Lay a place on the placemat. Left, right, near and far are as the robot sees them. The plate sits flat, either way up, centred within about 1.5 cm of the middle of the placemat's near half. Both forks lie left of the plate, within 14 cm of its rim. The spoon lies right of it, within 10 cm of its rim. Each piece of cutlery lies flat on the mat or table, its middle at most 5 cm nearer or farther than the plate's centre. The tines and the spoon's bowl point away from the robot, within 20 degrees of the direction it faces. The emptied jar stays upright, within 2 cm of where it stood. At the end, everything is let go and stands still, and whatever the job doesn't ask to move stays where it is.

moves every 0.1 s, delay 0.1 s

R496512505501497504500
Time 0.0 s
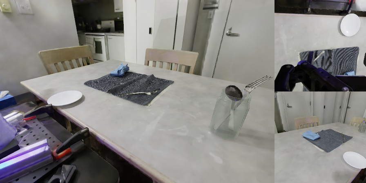C526 R471474344478597513421475556088e383406273

R491523510501494508500
R487535515502492510500
R485542519503492511500
R487544521504492510500
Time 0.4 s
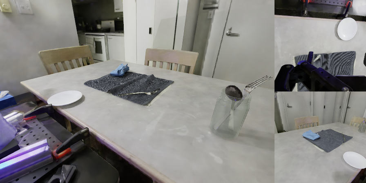C526 R469480346472595511420470553088e386405275

R487544522505493510493
R486544522505493509493
R486543522505493509495
R486544522505494509486
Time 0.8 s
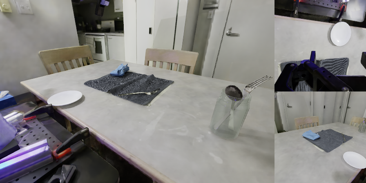C526 R464493351462592511420461546081e393402278

R486544522505494509486
R487545521505494509489
R487545521505494509485
R487545521506494509486
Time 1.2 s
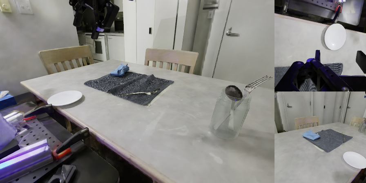C526 R459506356453587511422453540067e400400285

R487545521505494509486
R488546521505494509479
R488547520505494508486
R489547520505494508487
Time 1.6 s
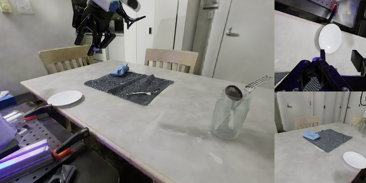C526 R453519362444582511424443533046e409398295

R489548519505495508483
R489548519505495508486
R491548518505495508486
R493548519505494508493
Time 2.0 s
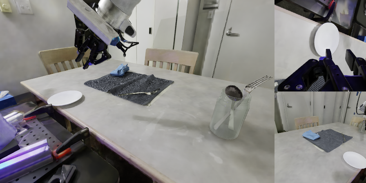C526 R447532367436575512429435526028e417398311

R494548519505494507500
R494549520505494507500
R492549520504494508500
R491548520504494508500
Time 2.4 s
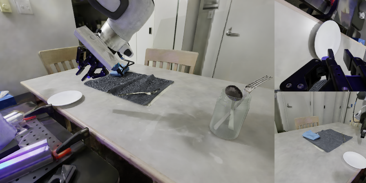C526 R443545371429570513433428519024e424403329

R491544519505494509500
R495534516504495508500
R497528514505496507500
R499522512505498506500
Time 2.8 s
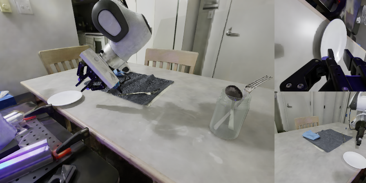C526 R438559375424564509437423513024e429412346

R499517512505499505500
R499514511505500505500
R499511510504500505500
R499509510504500504500
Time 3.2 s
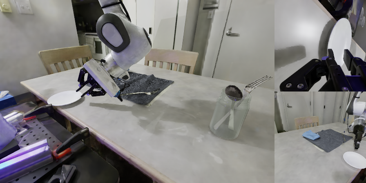C526 R437563376421561509440421511024e432417352

R500508510504500504500
R499508510504500503500
R499507510504500503500
R500506509504500503500
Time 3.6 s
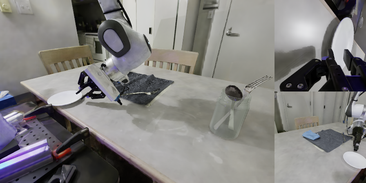C526 R436566377420559509441420509024e434420355

R501503508503501503500
R503501508503501502500
R503499508503502502500
R503498508503502502500
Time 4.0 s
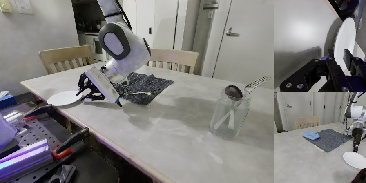C526 R435568377419559508442419508024e435422356

R502497508503501502500
R502497507503501502500
R503498506503501501500
R502499504
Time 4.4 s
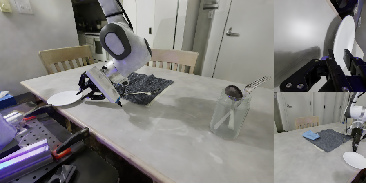C526 R436567378419558510443418507024e435422356

hold
hold
hold
hold
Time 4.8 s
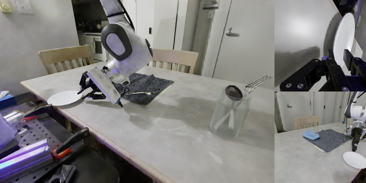C526 R436567379419557511443418506024e436423356

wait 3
R500507499
R500513499
R499514500
R499514500
R498510500
R497507500
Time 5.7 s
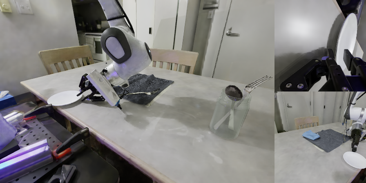C526 R435570379418556511444417506024e437424358

R500500500500500500500
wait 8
R498500499
R495501499499500499500
R492501500
R489501500
R487501500
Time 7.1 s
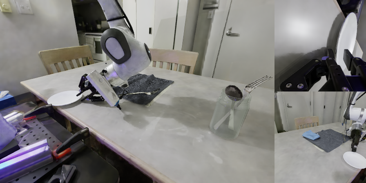C526 R434570380418556511445417506024e437425358

R486502499
R489502499
R491502498499501497500
R493502498499500497500
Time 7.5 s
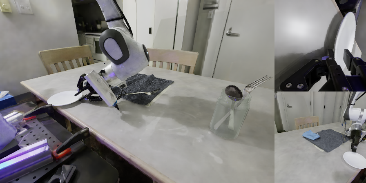C526 R432570380417555511446416506024e437425358

R493502497499500497500
R493502497499500497476
R493502497499500497476
R494501498499500497479
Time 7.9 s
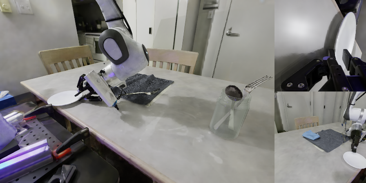C526 R432570380417555511445417506016e436425358

R496497499500500498489
R499496500500500499494
R501497499500501499494
R502497499500501500494
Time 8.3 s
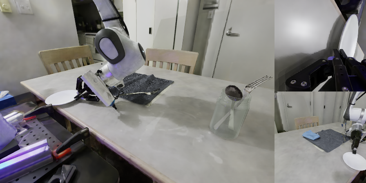C526 R430571380419557510443418506006e435424358

R502498499
R502499499
R502499499
hold
R502493499
R501487499
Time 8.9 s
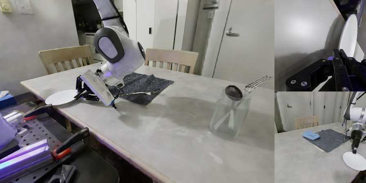C526 R430570380419558511443418506006e434423357

R501478500
R499470500
R499464500
R498461500
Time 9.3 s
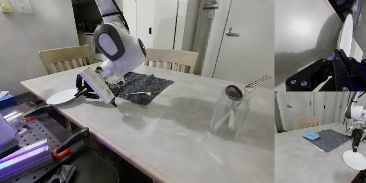C526 R431567380419558512443418507005e434420355

R497469500
R496478500
R495486499
R496492498498498502497
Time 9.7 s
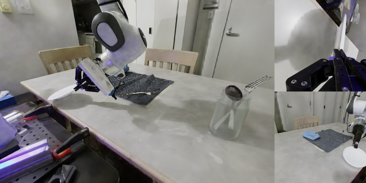C526 R431560380420558513442419507004e431415350

R497495498
R499498499
hold
R502499501
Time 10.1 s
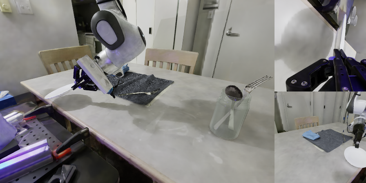C526 R430558379419557511443418507004e430414349

R502499502
R502500502
R502500502
R502500502
R502500502
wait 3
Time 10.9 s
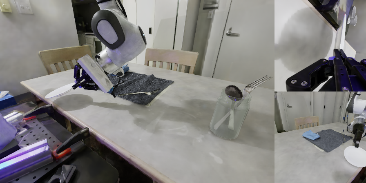C526 R430558380419557511443418507004e430414349

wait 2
R514491507
R529480515
R540476521
R546477524
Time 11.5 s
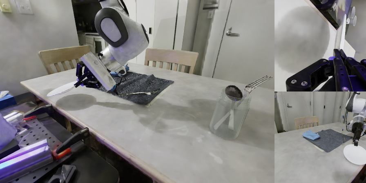C526 R434555382418557510444418507004e431414349

R544481523
R543488522
R543495522
R542501521
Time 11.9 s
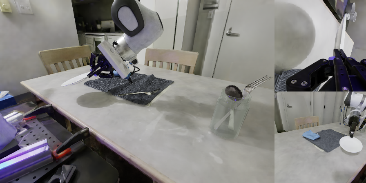C526 R447547388419558511443418507004e433415348

R544507522
R545512523
R543514524
R543518525
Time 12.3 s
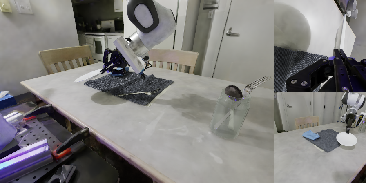C526 R459546394419558512442419508004e438420351

R543520526
R541522526
R541526527
R541529528
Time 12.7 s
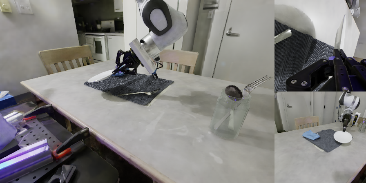C526 R471549399420559511442419508004e445428355

R539530528
R536533527502499503497
R531534525502500503497
R526533523502500503497
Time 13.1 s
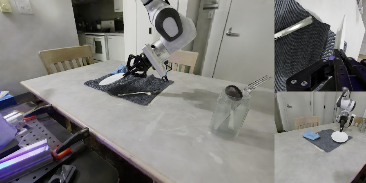C526 R482555404420559509442419508004e452439358

R522530522503501503497
R516524520503501503497
R509521517503501503497
R504519515504502503497
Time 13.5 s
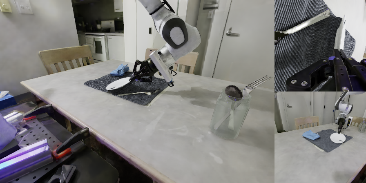C526 R489561407420559508442419508004e457449360

R501518513504502502497
R500518512504502502497
R500517512504502502497
R500520512504502501497
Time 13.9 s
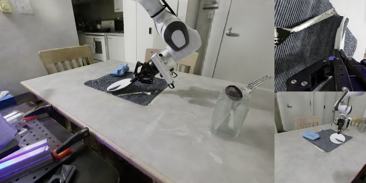C526 R490563407419558507442419508004e459452360

R500523512504503501497
R500526512503503501497
R499525512503503501497
R499524512503503501497
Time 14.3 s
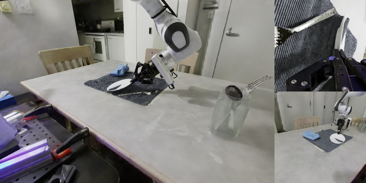C526 R490564407418557507443418508004e459453360

R499523512503502500496
R499521512503502500496
R499520511503502500496
R500520511503502500496
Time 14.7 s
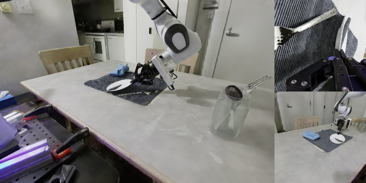C526 R489565408418557507443418508004e460455360

R500519510503502500496
R502516507503502499496
R503510505
R503504502
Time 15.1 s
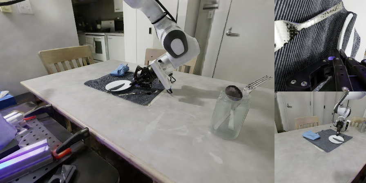C526 R489569410418556510445417508006e460458360

R503500501
R503498501
R502497500
R501497499
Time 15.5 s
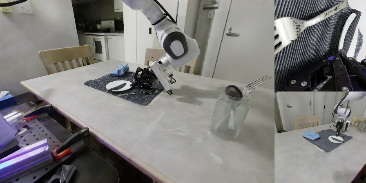C526 R489570411418557511444418507006e461458360

R500497498
R500497498
R500497498
R499497498
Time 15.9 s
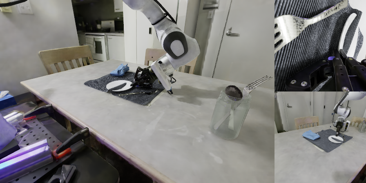C526 R490570411419557511443418506006e461458360

R499498498
R499498497
R498498497
R498498497
R498498497499500501515
R498498497499500501515
R497498497499500501514
R497498498499500501505
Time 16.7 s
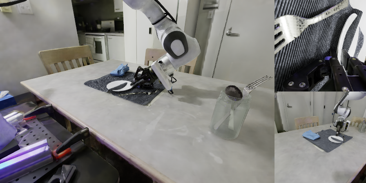C526 R490570411419557511443418506018e461458360

R497500498
R497500498
R497500499
R497500499
R497500499
R497500499
R497500499
R505498498
R514497498
R519491497
R524486497
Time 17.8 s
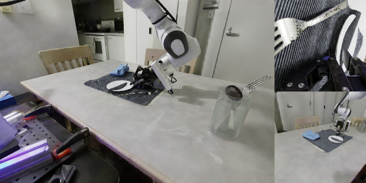C526 R490570410419557511443418507020e461457360

R522479499496502497500
R519475500492505495500
R513475500487508491500
R508474500483511488500
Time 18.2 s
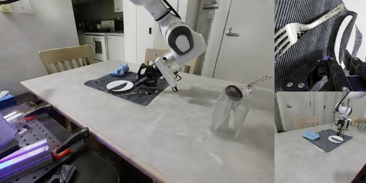C526 R495566408420559512442419512020e461456359

R505476499481513486500
R502476497481515485500
R501478494482516484500
R501479490482518484500
